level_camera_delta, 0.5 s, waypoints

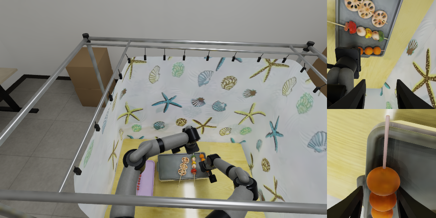R 330 1124 515, 18 94 29, -95 25 -20, 38. L 175 861 510, 14 95 27, -32 -21 92, 34. Camera 1212, 1 72 69, 100 -2 0

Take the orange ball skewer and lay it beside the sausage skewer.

R498494500500500500481 L500500500500500500499
